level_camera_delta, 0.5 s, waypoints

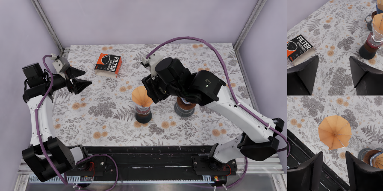R 26 614 385, -52 65 56, 73 0 69, 45. L -262 665 487, 81 14 57, 57 1 -82, 60. Camera 953, -1 86 51, 100 2 0

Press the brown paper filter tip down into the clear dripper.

done
